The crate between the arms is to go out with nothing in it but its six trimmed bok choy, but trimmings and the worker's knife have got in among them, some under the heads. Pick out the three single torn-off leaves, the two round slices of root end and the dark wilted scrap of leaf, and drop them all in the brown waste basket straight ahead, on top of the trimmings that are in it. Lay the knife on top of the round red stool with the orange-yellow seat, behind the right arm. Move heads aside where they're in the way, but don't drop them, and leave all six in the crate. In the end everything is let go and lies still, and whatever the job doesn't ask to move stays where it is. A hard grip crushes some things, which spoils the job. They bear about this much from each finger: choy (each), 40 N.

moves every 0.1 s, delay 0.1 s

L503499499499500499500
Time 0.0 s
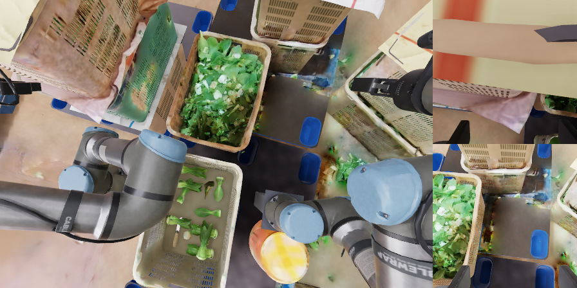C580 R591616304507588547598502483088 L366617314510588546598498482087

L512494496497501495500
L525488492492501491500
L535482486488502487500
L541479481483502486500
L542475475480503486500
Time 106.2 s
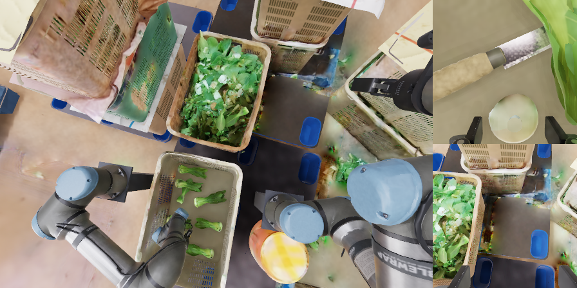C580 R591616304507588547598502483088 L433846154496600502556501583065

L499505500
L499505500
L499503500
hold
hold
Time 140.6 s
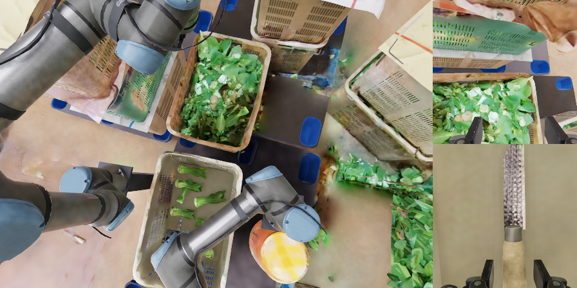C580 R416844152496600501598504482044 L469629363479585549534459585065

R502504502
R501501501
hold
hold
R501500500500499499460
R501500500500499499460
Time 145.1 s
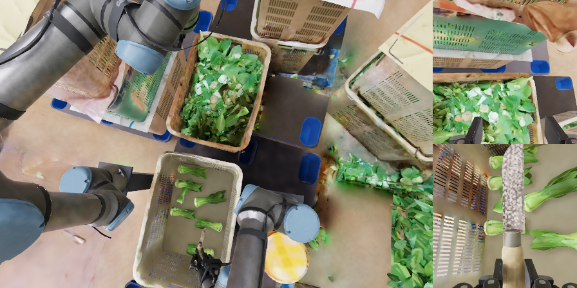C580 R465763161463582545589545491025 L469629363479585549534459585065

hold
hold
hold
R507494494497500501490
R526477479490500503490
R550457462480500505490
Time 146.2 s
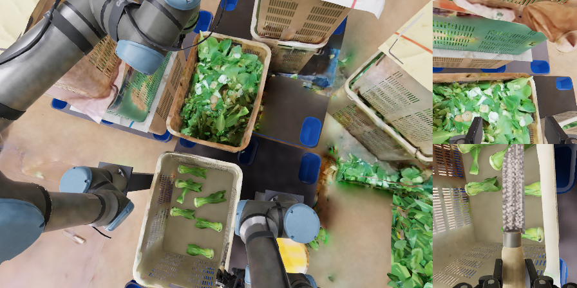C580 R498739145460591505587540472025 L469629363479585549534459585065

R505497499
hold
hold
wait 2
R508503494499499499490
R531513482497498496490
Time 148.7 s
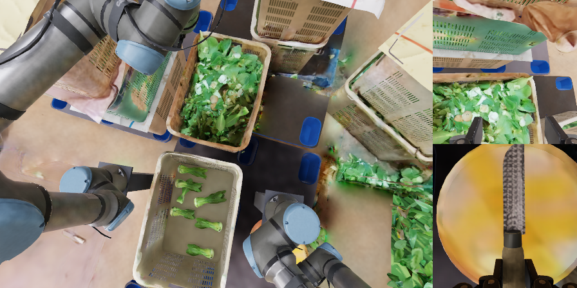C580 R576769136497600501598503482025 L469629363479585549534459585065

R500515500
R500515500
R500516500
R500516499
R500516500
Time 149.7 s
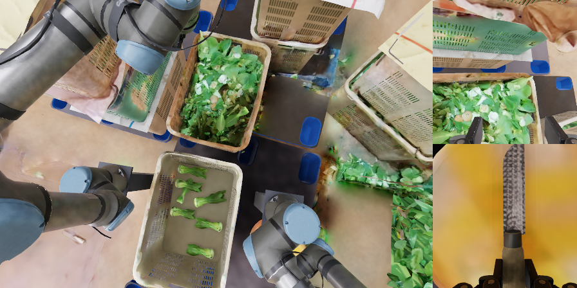C580 R576782136497600501598503482025 L469629363479585549534459585065

R500502499
hold
R500500500500500500540
R500500500500500500540
R500500500500500500540
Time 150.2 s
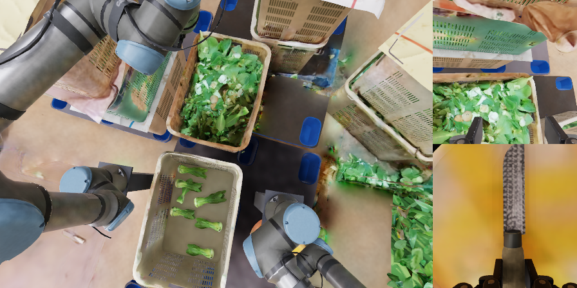C580 R576783136497600501598503482034 L469629363479585549534459585065

R500500500500500500532
R500500500500500500520
R500500500500500500507
hold
hold
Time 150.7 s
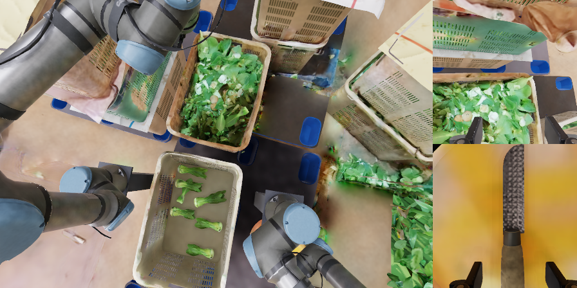C580 R576783136497600501598503482066 L469629363479585549534459585065

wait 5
R500494500
R500488500
R501483500
R501483500
R501483500
R500483500
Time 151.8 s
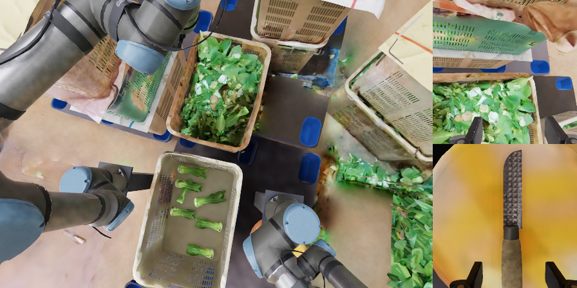C580 R576777136497600501598503482066 L469629363479585549534459585065

R500485500
R500491500
R500497500
hold
hold
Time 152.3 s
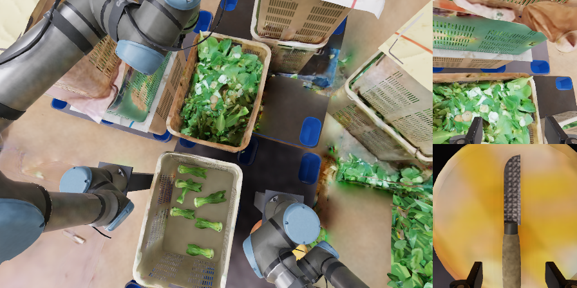C580 R576773136497600501598503482066 L469629363479585549534459585065

R499499500
R494497498500502499500
R487495497500505498500
R480492495500508497500
R474490494500511497500
R467487493499513497500
R460485495499515496500
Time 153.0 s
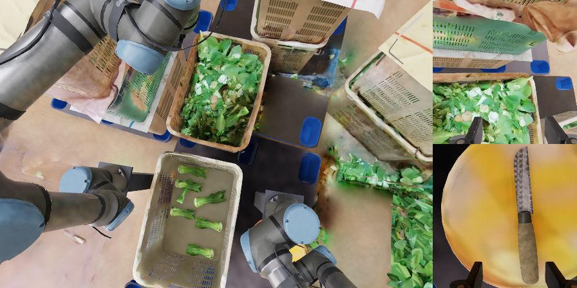C580 R567770134501600501595499469066 L469629363479585549534459585065

R454483497499516495500
R450481499499518494500
R446479502498520494500
R442478507497521495500
R438477512496522495500
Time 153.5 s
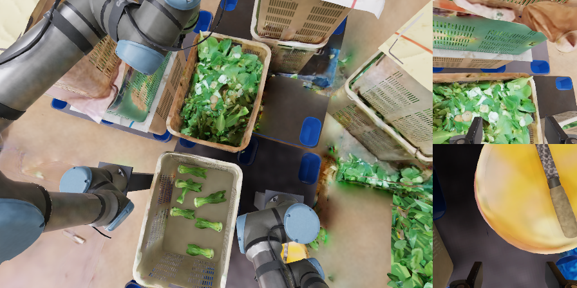C580 R543761134509600496582491443066 L469629363479585549534459585065

R437476518495522495500
R436475523494523495500
R437475529494523496500
R438475535494524496500
R442474541494524497500
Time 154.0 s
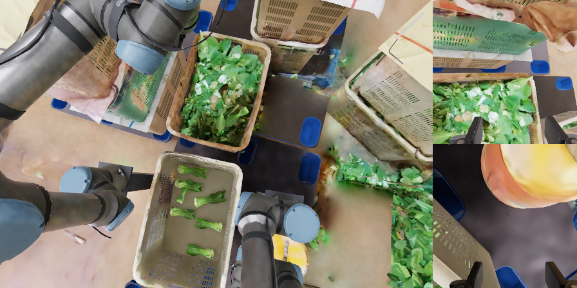C580 R514750145512598484555480419066 L469629363479585549534459585065

R446474545493523497500
R451475548493522499500
R455476551493522499500
R462477553493521500500
R467478553493520501500
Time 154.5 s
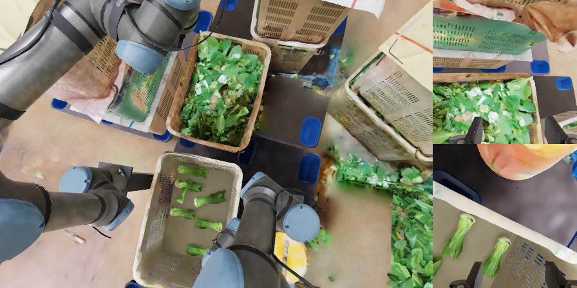C580 R492739167506595470522469408066 L469629363479585549534459585065

R474480551494519501500
R478481548495518502500
R483483545495516502500
R488485541496513502500
R491487535497511502500
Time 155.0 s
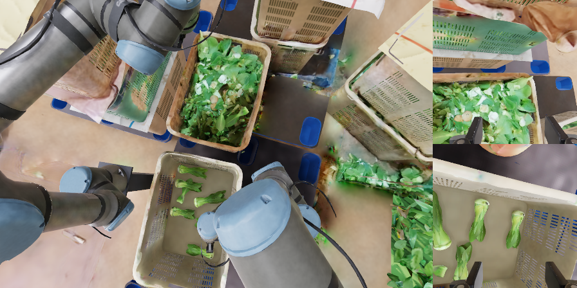C580 R482730189494592462498461408066 L469629363479585549534459585065

R494490528498509501500
R496493520498507501500
R498496512498504500500
R499498505
hold
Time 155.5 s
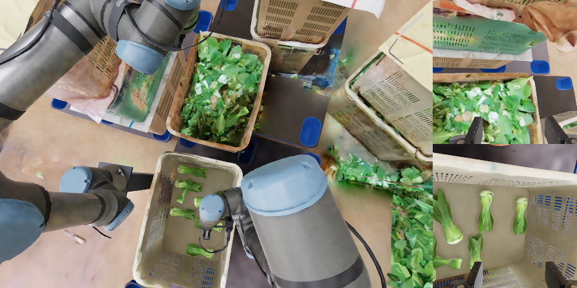C580 R480728198489591460489459410066 L469629363479585549534459585065

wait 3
R496501500501500501500
R485508503503500500500
R470518507505501500500
R455531512507502499500
R446544518508502499500
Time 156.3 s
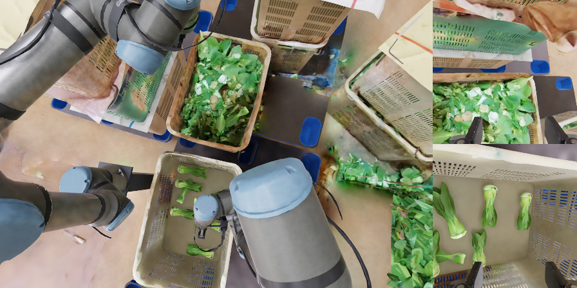C580 R471733200489593465488463408066 L469629363479585549534459585065

R438557525510502498500
R438570532511502497500
R440581538512502497500
R448590544512501496500
R457595548512501496500
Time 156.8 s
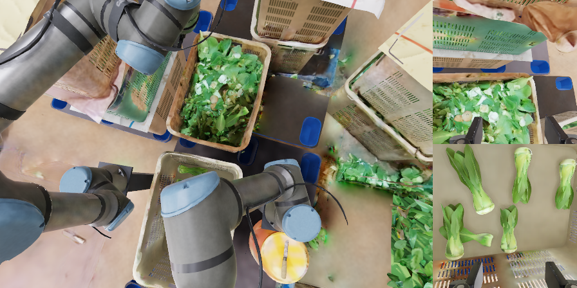C580 R442765214491598481485480403066 L469629363479585549534459585065

R468597549511501495500
R479594548510501495500
R489587544509500495500
R497575538508500496500
R502558529506500496500
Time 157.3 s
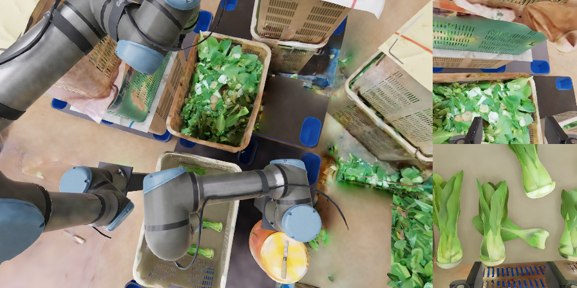C580 R432805235498600497483497401066 L469629363479585549534459585065

R503536518504500498500
R503516508
R502505502
hold
hold
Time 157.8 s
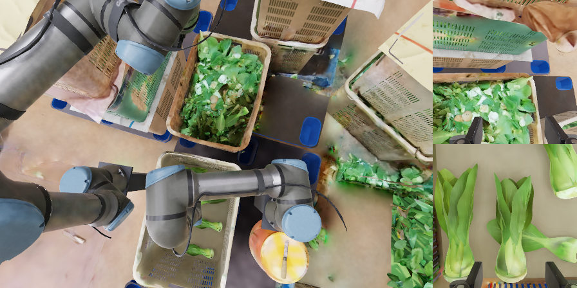C580 R433814239500600500483500401066 L469629363479585549534459585065

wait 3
R500506500500501501500
R500512499500501502500
R500516499500502503500
R500516498501501503500
R500516499501501504500
R500517498501501504500
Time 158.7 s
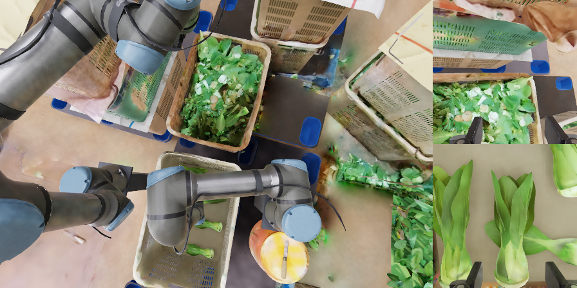C580 R433821239495600501482500402066 L469629363479585549534459585065

R501517499500502504500
R500513499
R500512500
R499513500
R499517500
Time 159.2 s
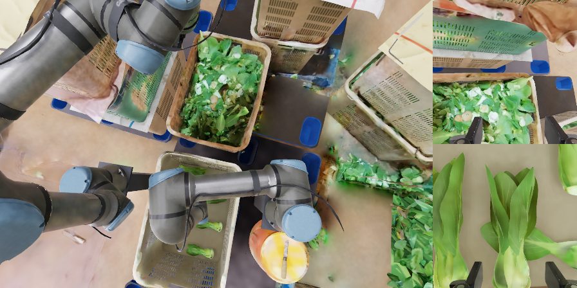C580 R433827239492600501480500402066 L469629363479585549534459585065

R498517500
R499516500
R500516500
R499516500
R498516500
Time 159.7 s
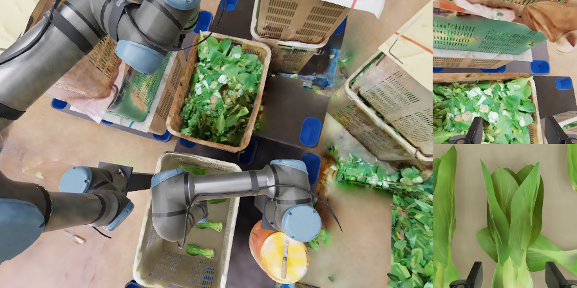C580 R432835239492600501480500402066 L469629363479585549534459585065

R499516501
R500517501
R500511501
R500507500
R500504500
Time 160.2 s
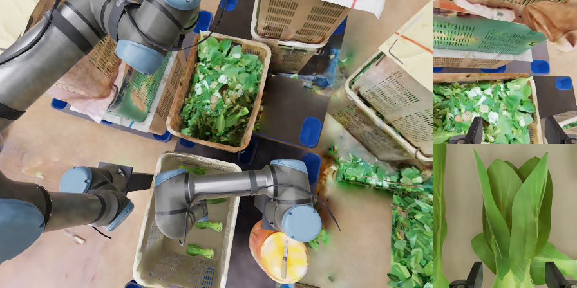C580 R432841239492600501480500402066 L469629363479585549534459585065

R500506500
R500505500
R501502500
hold
R501499500500500500460
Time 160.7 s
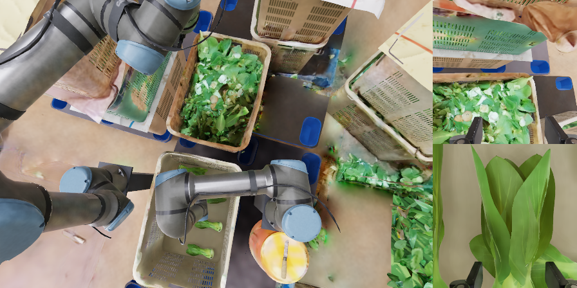C580 R432842239492600501480500402066 L469629363479585549534459585065

R500499500500500500460
R500499500500500500460
R499499500500500500460
R499499500500500500460
R499499500500500500460
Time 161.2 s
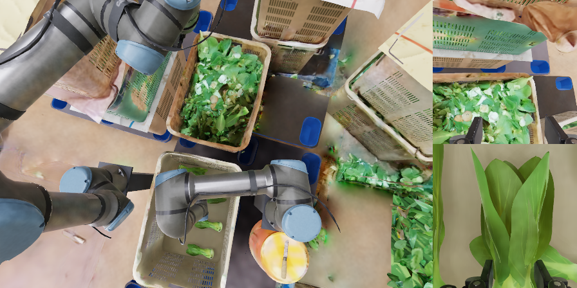C580 R432842239492600501480500402045 L469629363479585549534459585065

R499499500500500500460
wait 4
R501494500
R501488500
R501484500
R500484499
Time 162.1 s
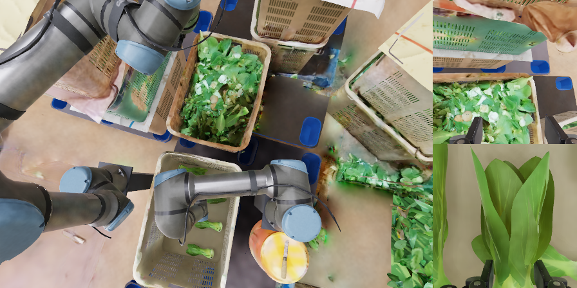C580 R432839239492600501480500402045 L469629363479585549534459585065

R501484499
R501483499
R501485499
R501485499
R501485499
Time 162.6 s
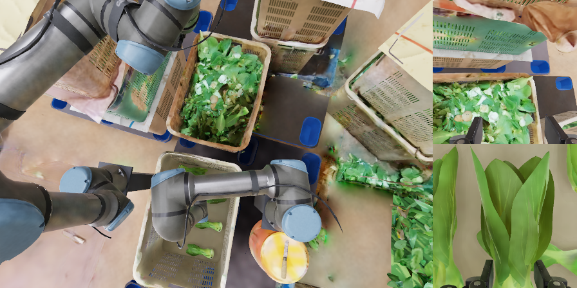C580 R433832239492600501480500402045 L469629363479585549534459585065

R501484499
R500484499
R501484499
R501483499
R502486499
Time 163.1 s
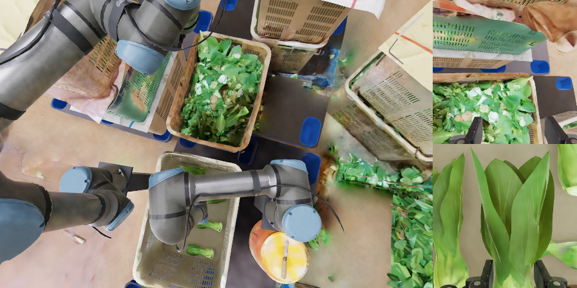C580 R433824239492600501480500402045 L469629363479585549534459585065

R500492500
R500498500
hold
hold
R498498483497500501490
R495491441489499503490
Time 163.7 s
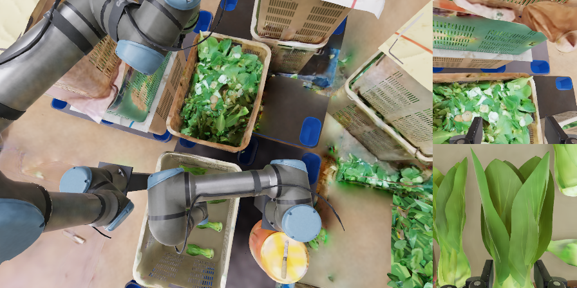C580 R433822238492600501480499402045 L469629363479585549534459585065

R497481390479498504490
R506471360473497502490
R517468366473497499490
R518475405481497498490
R510487456491498498490
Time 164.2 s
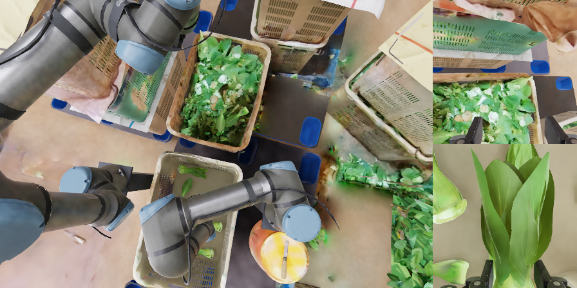C580 R437811186491593466484464408044 L469629363479585549534459585065

R503497489
hold
hold
hold
R495506495502499500490
R483519482508497500490
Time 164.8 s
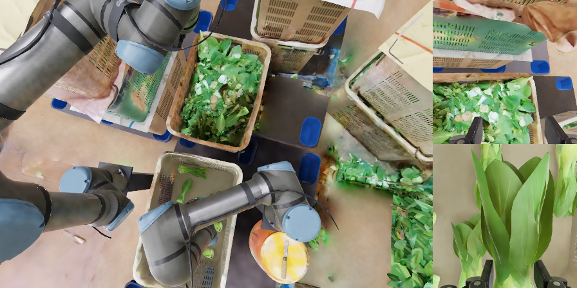C580 R437810183492593464484463408044 L469629363479585549534459585065

R468534465517493500490
R460540449523490501490
R459535441524488502490
R467525444521490503490
R479514460515493502490
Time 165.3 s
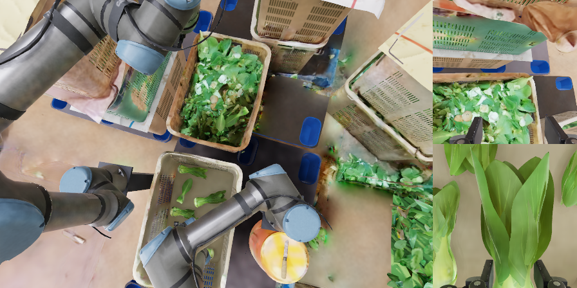C580 R420824161492599494499494400044 L469629363479585549534459585065

R492506482507497501490
R499502497
R501502501
R502502501
R502502501
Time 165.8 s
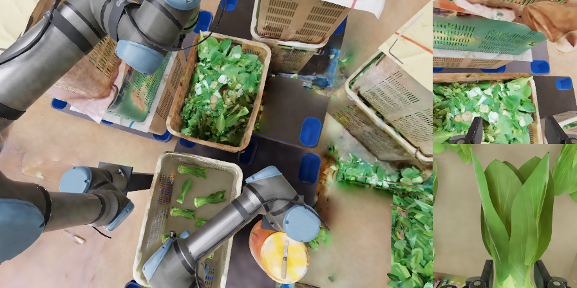C580 R418826156491600499502500400044 L469629363479585549534459585065

hold
hold
R500506500
R500512500
R500517500
R500516500
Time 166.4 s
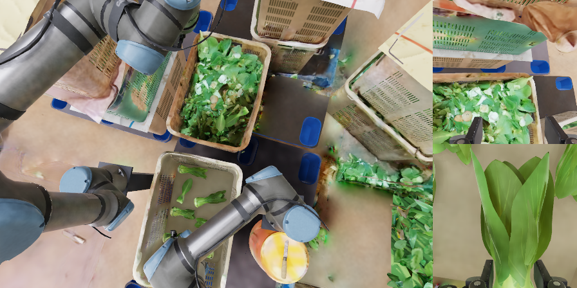C580 R418829156492600500502500400044 L469629363479585549534459585065

R500514500
R499513499
R499515499
R499516499
R500516500
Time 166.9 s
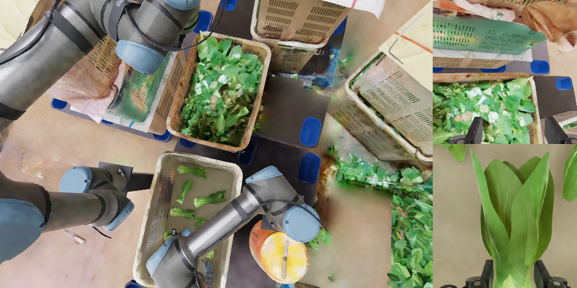C580 R418836156492600500502500400044 L469629363479585549534459585065

R499513500
R499510500
R499508499
R500505500500500500520
R500502500500500500520
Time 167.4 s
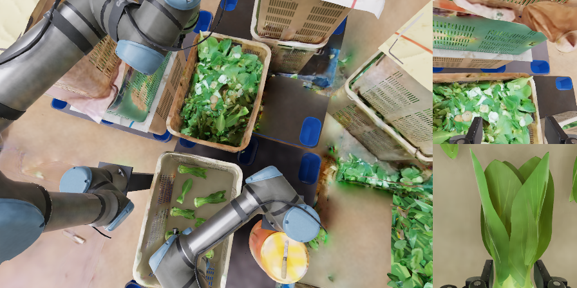C580 R418841156491600500502500400044 L469629363479585549534459585065

R500500500500500500520
R499500500500500500513
R499499500
R499499499
R500500500
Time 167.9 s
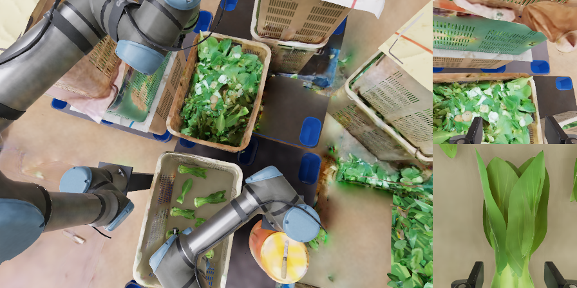C580 R418841156492600500502500400064 L469629363479585549534459585065

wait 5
R500494500
R501488500
R501483500
R501482499
R501482499
R501484499
R501484499
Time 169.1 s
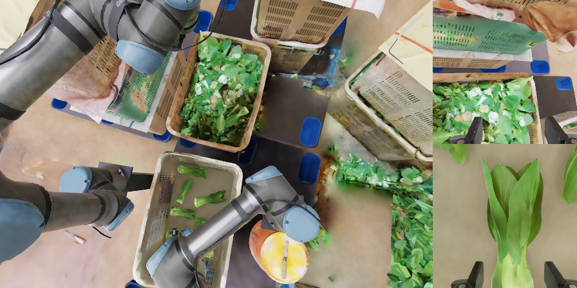C580 R419833157492600500502500400064 L469629363479585549534459585065

R501484499
R502483499
R502483500
R502483500
R501483499
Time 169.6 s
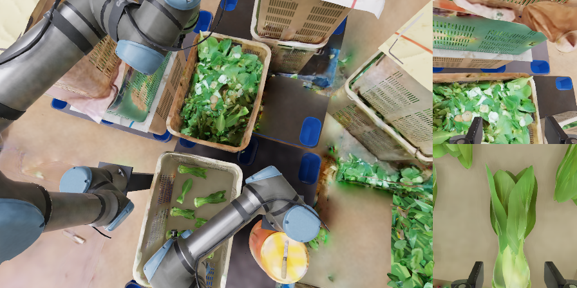C580 R420826157492600500502500400064 L469629363479585549534459585065

R500490499
R500496499
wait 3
R501500502501499500500
R500500506501497500500
R500499512501494499500
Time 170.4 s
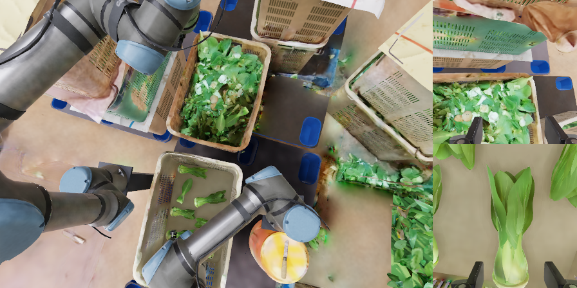C580 R420824157492600500503500400064 L469629363479585549534459585065

R499499519501492499500
R499498525501490499500
R499498530501487499500
R500497534501485499500
R501497538501483498500
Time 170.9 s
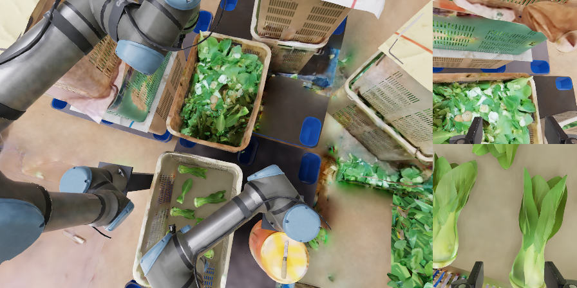C580 R419823169493600501520502402064 L469629363479585549534459585065

R502496541501482498500
R502496543501481498500
R504496544501480498500
R506496545501479498500
R507496545501479498500
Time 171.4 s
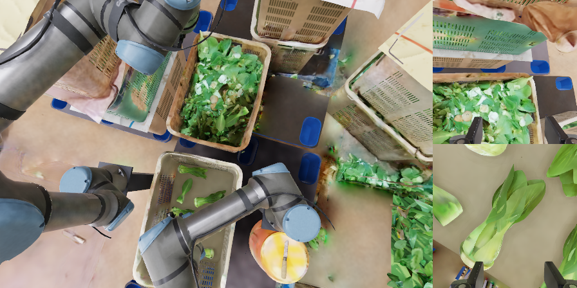C580 R421822188497600501549502413064 L469629363479585549534459585065

R509496544500479499500
R509495543500479499500
R511495541500480499500
R510495538500481499500
R511496535500482499500
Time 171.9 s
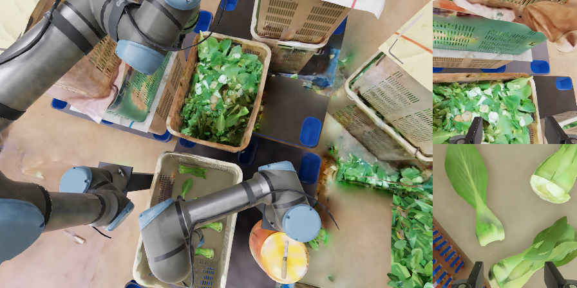C580 R426821208499600501575502433064 L469629363479585549534459585065

R510496532500483499500
R510496528500485499500
R509496524499488499500
R508497519499490500500
R506498514499493500500
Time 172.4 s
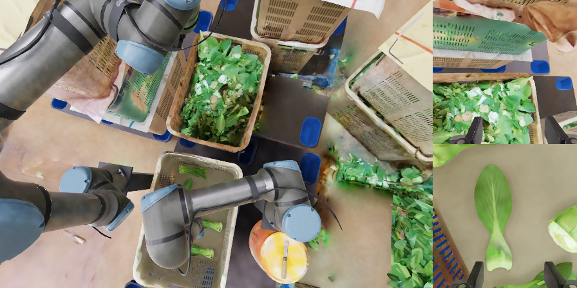C580 R431819220500600500588500452064 L469629363479585549534459585065

R503498508500495500500
R501499504
hold
hold
hold
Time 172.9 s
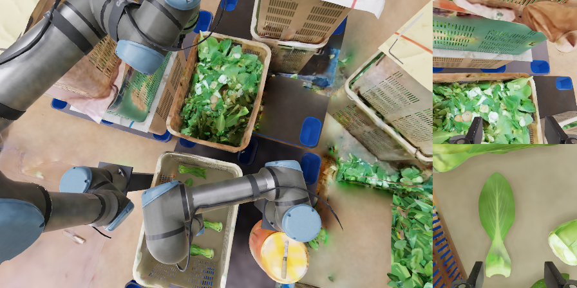C580 R431819222500600500590500456064 L469629363479585549534459585065

hold
R498505501500500500474
R495510501500500500474
R494515502500500500476
R495516502500500500491
R496514502
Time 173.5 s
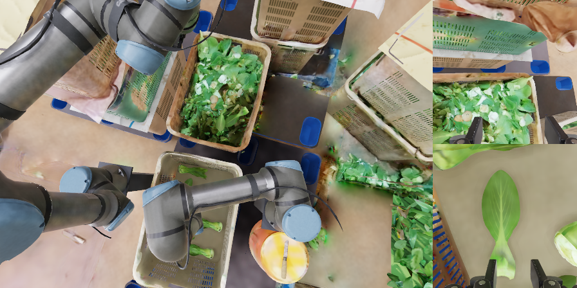C580 R429823223500600500590500456038 L469629363479585549534459585065

R496514501
R496514502
R495516502
R495516502
R496514501
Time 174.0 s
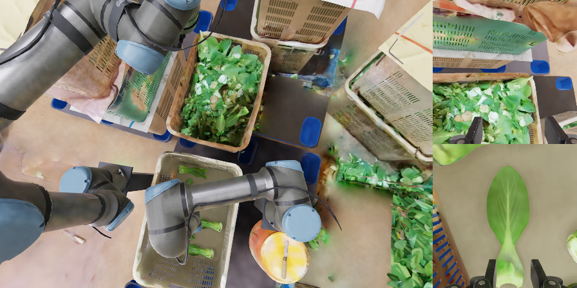C580 R427828223500600500590500456038 L469629363479585549534459585065

R499514501
R500515501
R501518501
R501518500
R502518500
